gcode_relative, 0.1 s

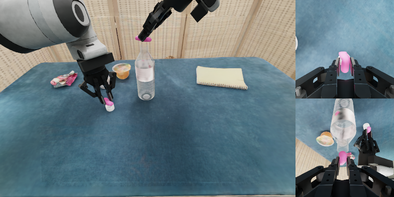R 516 -5 255, 25 62 -75, -93 37 0, 14. L 457 148 54, -18 -16 -97, -66 75 0, 21. Camera 93 -17 375, 74 2 -67, 0 -100 -3

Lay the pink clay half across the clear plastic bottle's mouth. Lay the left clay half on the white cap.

T1 G91 G1 X-0.6 Y-0.5 Z-2.6 A0.0 B0.0 C0.0 S0.4
T2 G91 G1 X0.0 Y-0.1 Z-1.9 A0.0 B0.0 C0.0 S0.0
